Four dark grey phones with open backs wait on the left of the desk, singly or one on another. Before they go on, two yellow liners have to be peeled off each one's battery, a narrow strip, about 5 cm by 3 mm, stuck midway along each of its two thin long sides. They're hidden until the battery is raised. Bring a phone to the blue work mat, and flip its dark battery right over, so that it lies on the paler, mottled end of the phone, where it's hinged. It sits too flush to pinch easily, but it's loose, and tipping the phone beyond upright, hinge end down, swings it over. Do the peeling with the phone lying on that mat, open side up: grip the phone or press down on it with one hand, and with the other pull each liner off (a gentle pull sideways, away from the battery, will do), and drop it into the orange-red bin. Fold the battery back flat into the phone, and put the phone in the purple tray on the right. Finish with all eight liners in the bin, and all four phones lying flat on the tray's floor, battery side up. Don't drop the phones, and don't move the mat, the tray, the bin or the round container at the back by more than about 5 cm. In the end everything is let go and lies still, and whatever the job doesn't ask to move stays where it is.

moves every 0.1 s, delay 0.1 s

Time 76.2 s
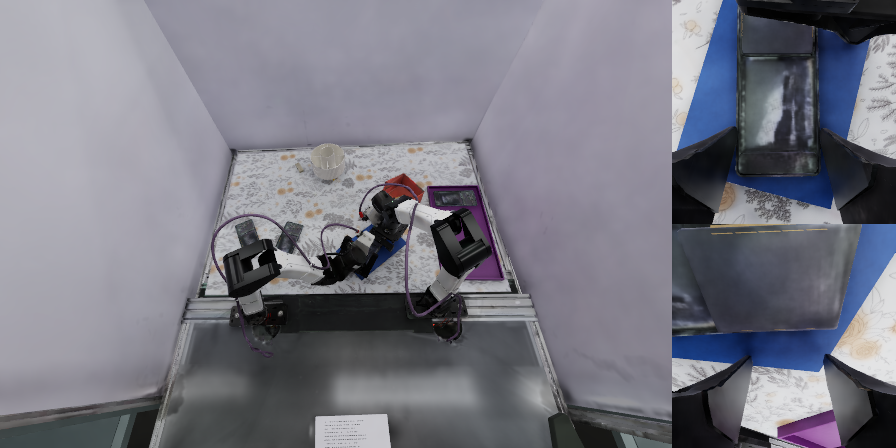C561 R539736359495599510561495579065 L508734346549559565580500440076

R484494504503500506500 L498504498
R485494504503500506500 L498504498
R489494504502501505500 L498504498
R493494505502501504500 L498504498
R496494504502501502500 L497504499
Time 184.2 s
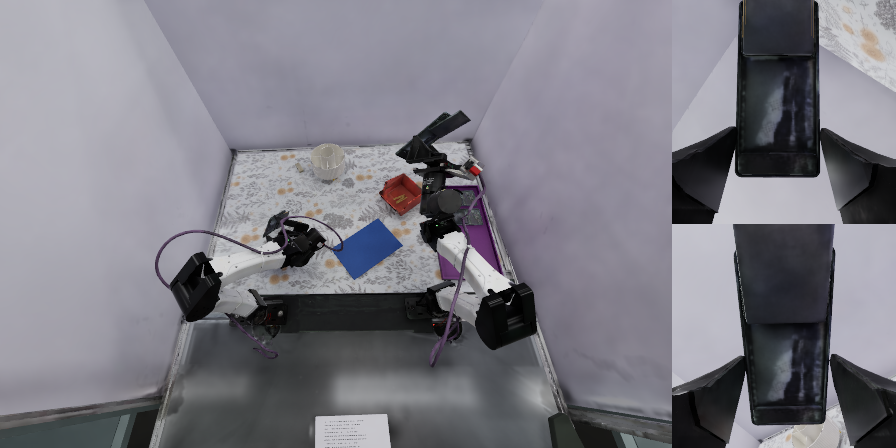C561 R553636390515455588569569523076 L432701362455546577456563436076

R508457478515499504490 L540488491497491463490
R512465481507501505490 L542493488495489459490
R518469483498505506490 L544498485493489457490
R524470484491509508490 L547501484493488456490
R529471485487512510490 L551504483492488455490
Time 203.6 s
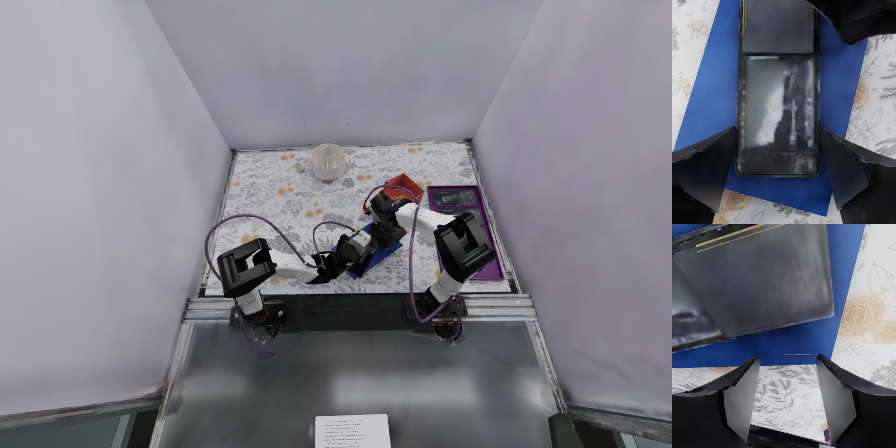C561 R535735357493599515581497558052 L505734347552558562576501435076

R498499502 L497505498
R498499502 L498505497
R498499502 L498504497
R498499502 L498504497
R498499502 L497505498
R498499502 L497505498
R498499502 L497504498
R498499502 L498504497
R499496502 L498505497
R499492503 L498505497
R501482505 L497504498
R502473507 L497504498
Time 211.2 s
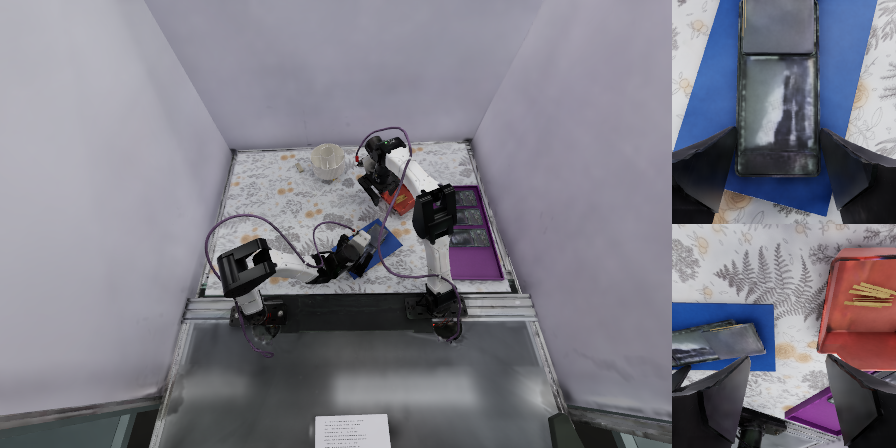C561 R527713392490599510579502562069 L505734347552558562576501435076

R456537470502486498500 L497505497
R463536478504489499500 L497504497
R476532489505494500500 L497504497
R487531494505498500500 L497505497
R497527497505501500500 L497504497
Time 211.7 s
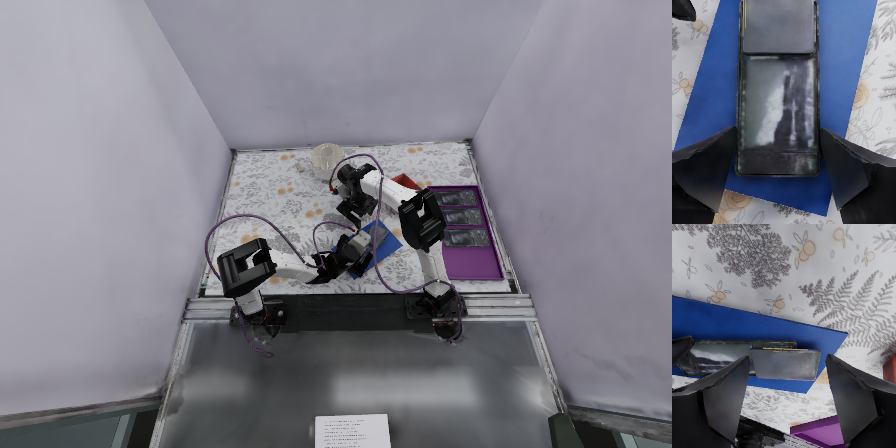C561 R510727379491599505564502577069 L505734347552558562576501435076

R502525497504502500500 L497505497
R504517498504502500500 L497505497
R503510499504502501500 L497504497
R502503500504502501500 L498504497
R502499500504502500500 L497505497
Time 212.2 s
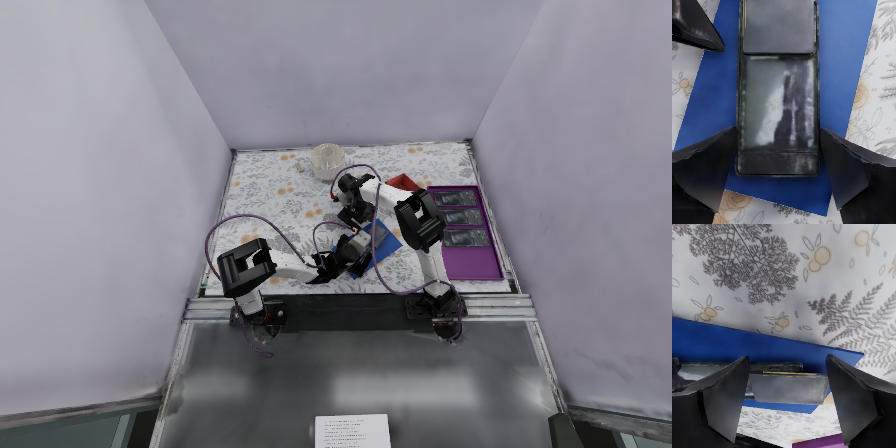C561 R511735377491599506564501576069 L505734347552558562576501435076

R502496500503501500500 L497504498
R502496500503501500500 L497505498
R502496499503501500500 L497504497
R502496499503501500500 L497505497
R502496499 L497505497
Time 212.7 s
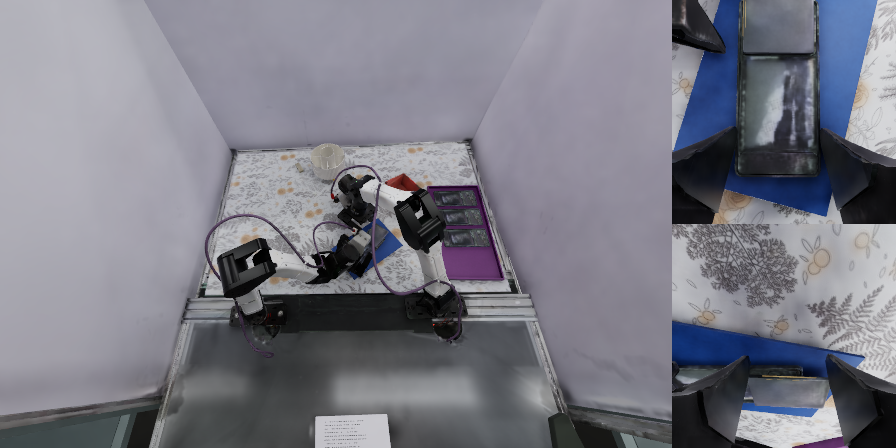C561 R511736377491599507565501576069 L505734347552558562576501435076

R501497500 L497505497
L497504497
L498504497
R500502498 L497505497
L497505497
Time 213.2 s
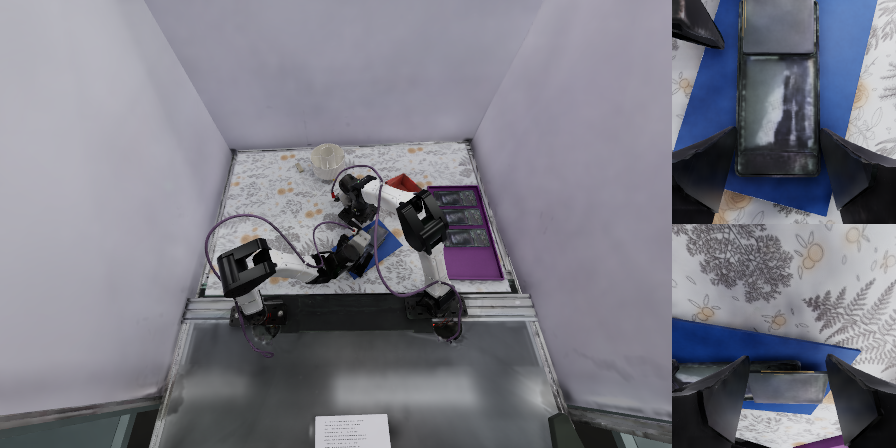C561 R511734377491599509565499576069 L505734347552558562576501435076

L497504498
L497504497
L497504497
R501501499 L498504497
R502501498 L497504497
R505502497 L497504497
R506501496 L497504498
R507499496 L497505497
R507497497 L497505497
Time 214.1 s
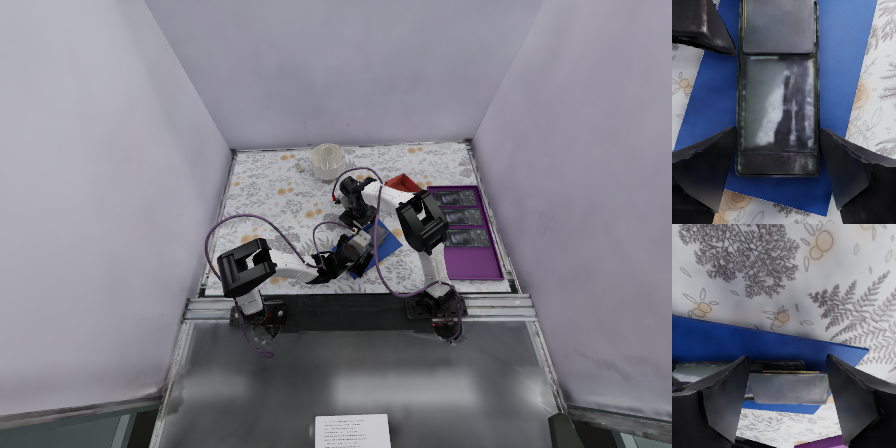C561 R513736376492599508565499576069 L505734347552558562576501435076

R507497497 L497504497
R507497496 L497505497
R506497496 L497505497
R506498496 L497505497
R506498496 L497504497
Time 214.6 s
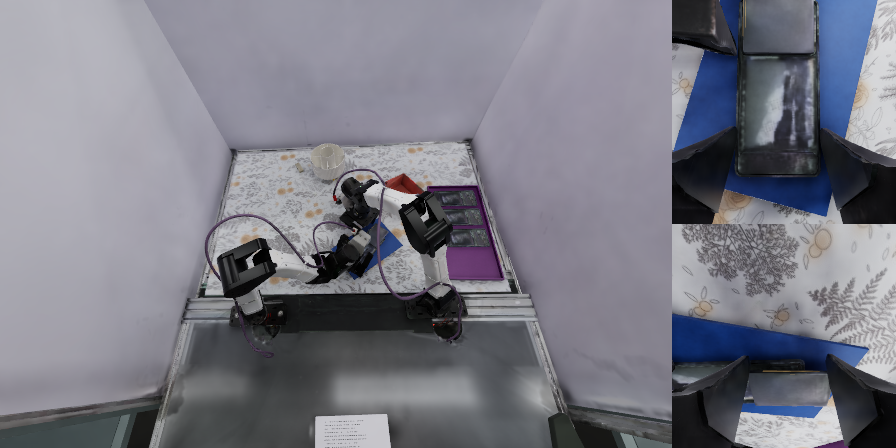C561 R513736375490599511565498576069 L505734347552558562576501435076

R506498495 L497505497
R506498495 L497505497
R506498496 L497505497
R506498496 L497504497
R504499498 L497504497
R502500501 L497504497
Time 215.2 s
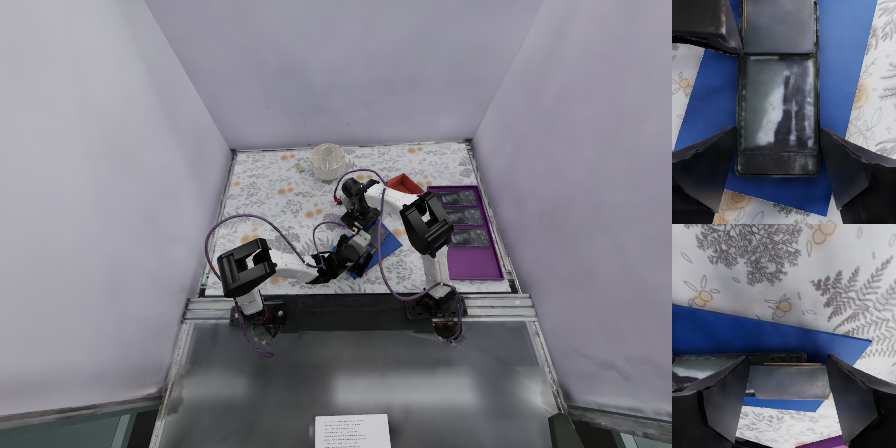C561 R514735374491599509565499576069 L505734347552558562576501435076

R501500502 L497504497
R501500502 L497504497
R501500502 L497504498
R501500502 L497504498
L497504497
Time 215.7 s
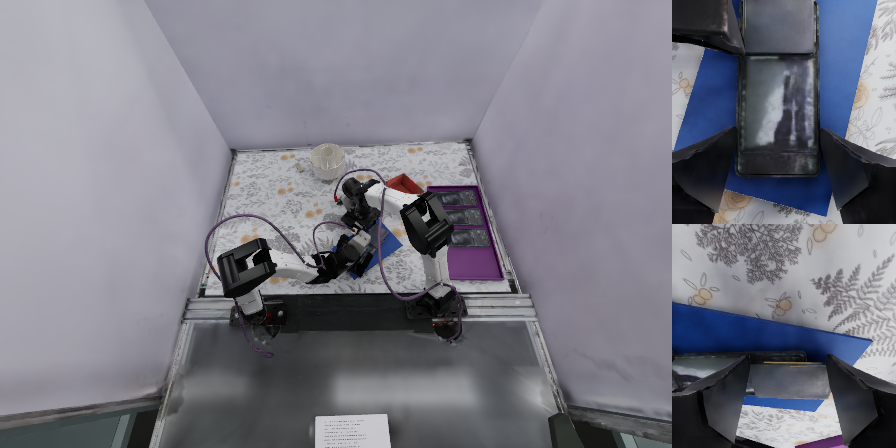C561 R514735374491599509565499576069 L505734347552558562576501435076

L498504497
L497505497
L497504498
L497504498
R501500502501501500489 L497504497
R502501502500501500489 L497505497
R503501502500501500492 L497504497
R503501502 L497504498
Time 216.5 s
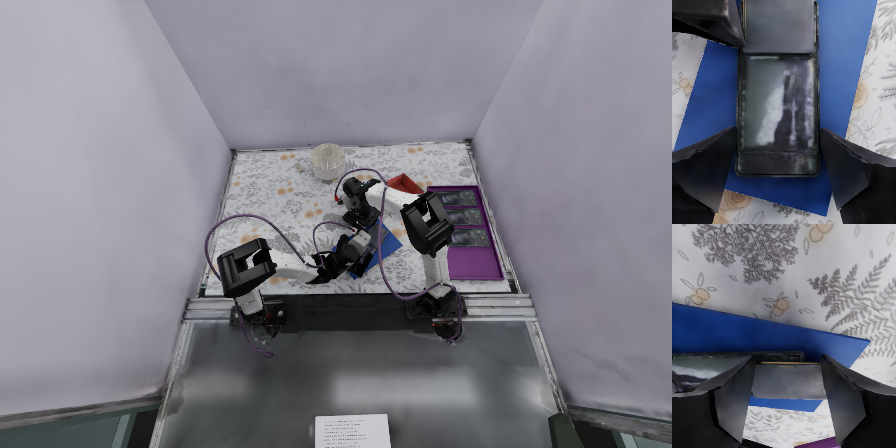C561 R515735374490599509565500576059 L505734347552558562576501435076

R502501501 L497504498
L497504498
R501501500500501499494 L497504498
R500501499500501499494 L497504498
R500501499500501499495 L497504498
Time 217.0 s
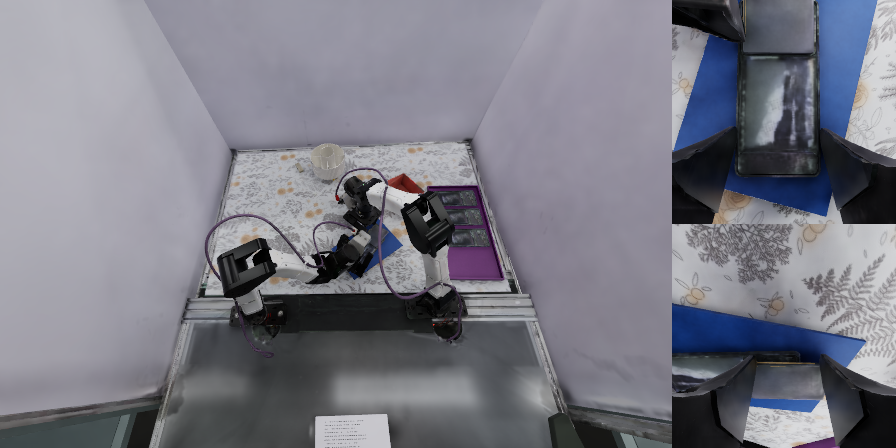C561 R515735375490599509565500576054 L505734347552558562576501435076

L497504498
L497504498
L497504498
L497504498
L498504498
R500500500500500499493 L498504498
R500500499500500500493 L497504498
R500500499500500500495 L498504498
R501501500 L497504498
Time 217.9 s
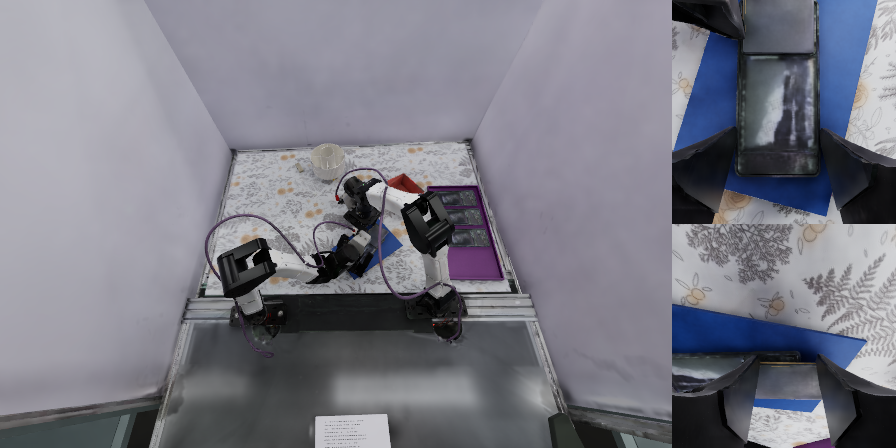C561 R515735375490599509566500576052 L505734347552559562576501435076

L497504498
L497504498
R501500500500500500504 L498504498
L497504498
L498504498
L497504498
L498504498
L497504498
L498504498
R500500500500501499500 L497504498
R499500501500502499500 L497504498
R497500504500507500500 L497504498
R495500507500512500500 L498504498
R490500511500517500500 L498504498
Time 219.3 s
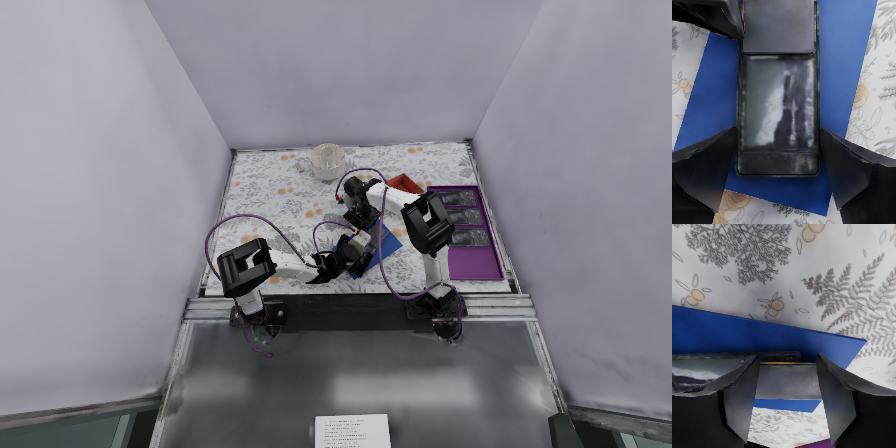C561 R515735375490599510567499574052 L505734347552559562576501435076

R486500515500521500500 L497504498
R483500518500519500500 L497504498
R480500519500516501500 L498504498
R480499519502510502507 L498504498
R480499519503506503500 L497504498
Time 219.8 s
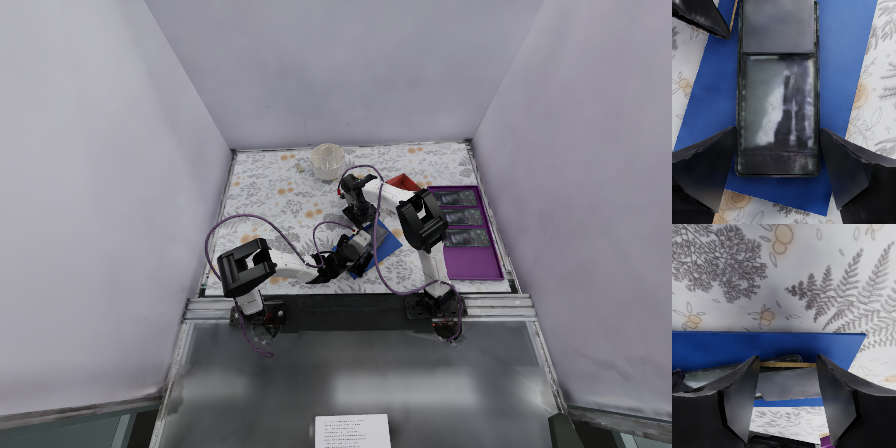C561 R513735377496600509580498560052 L505734347552559562576501435076

R484499512502503503500 L498504498
R485500507500501504500 L498504498
R486501504499501504500 L497504498
R486501503499500504500 L498504498
R486502504500500504500 L497504498
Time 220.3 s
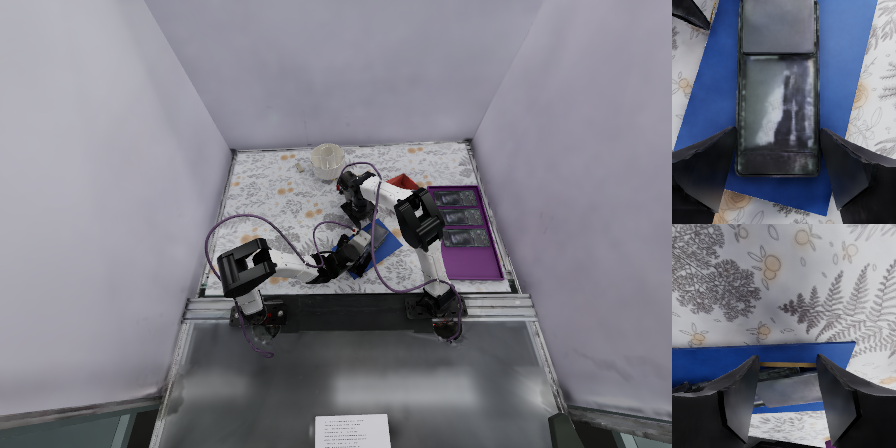C561 R512735380497599511582496557052 L505734347552559562576501435076

R486502504500500504500 L498504498
R487502503500500504500 L497504498
R490501502500500504500 L498504498
R492499501500500503500 L498504498
R495499501 L498504498
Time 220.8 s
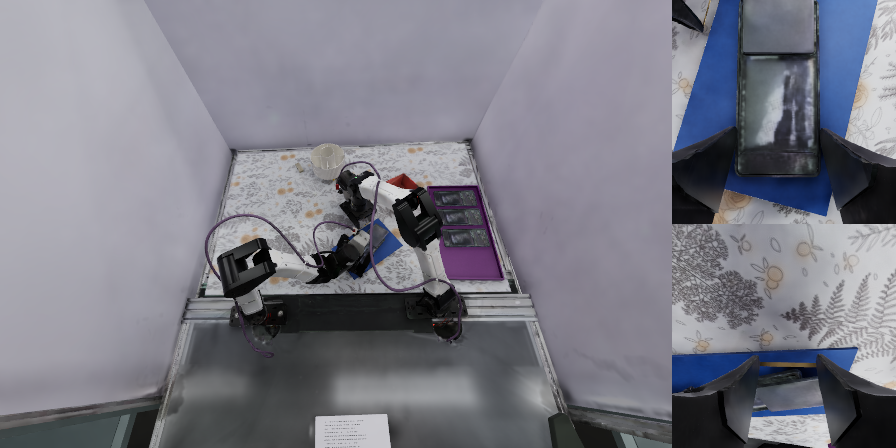C561 R511735381496599511583497556052 L505734347552559562576501435076

R496499501 L497504498
L497504498
L497504498
L497504498
L497504498
L498504498
L498504498
L497504498
R501497501 L498504498
R502494501 L498503498
R504483503 L498502498
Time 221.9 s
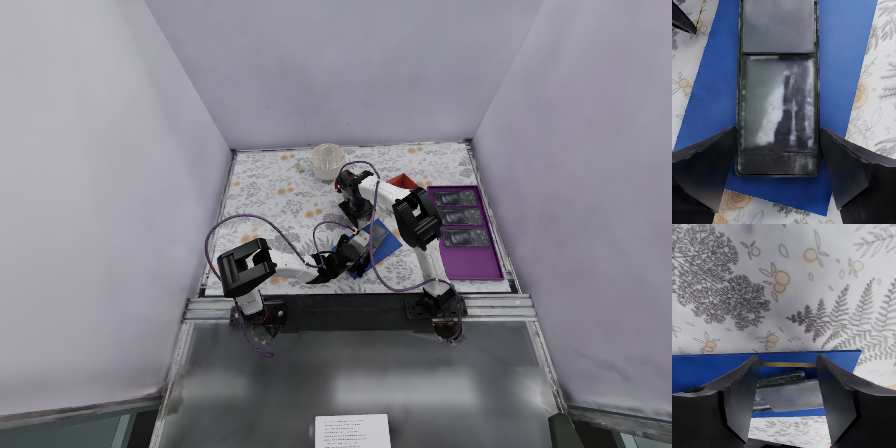C561 R509735382494599511583498556052 L505734347552559562576501435076

R506474504 L498500498
R516462509 L499499499
R526456512499500500500 L499498499
R545451520499501500500 L499498499500500501518
R559449526500502500500 L499498499500500501518
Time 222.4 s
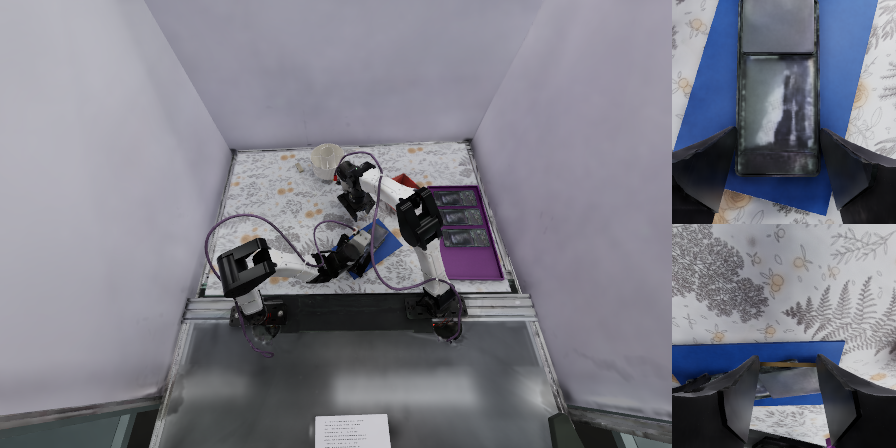C561 R510726386492599513583499555052 L505734347552560561576501435076

R570454530500502500500 L499498499500500500516
R573460531501501501500 L498498502
R573475531500500501500 L497496503
R572488531500499501500 L497494503
R562504527498498501500 L497485503
